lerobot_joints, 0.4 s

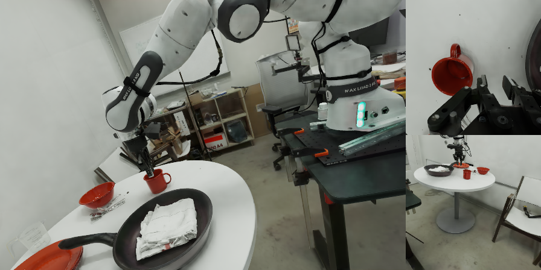R joints 28 62 -37 -75 34 127 -27, 741 10 132, 1 -8 -100, -24 97 -8, 33. Camera 351 672 445, 19 -93 -31, -95 -10 -30
{"j1.pos": 27.5, "j2.pos": 61.6, "j3.pos": -36.6, "j4.pos": -75.1, "j5.pos": 33.7, "j6.pos": 126.8, "j7.pos": -27.4, "grip.pos": 37}

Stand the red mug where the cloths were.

{"j1.pos": 21.2, "j2.pos": 66.6, "j3.pos": -34.8, "j4.pos": -65.3, "j5.pos": 34.6, "j6.pos": 123.4, "j7.pos": -28.5, "grip.pos": 36}
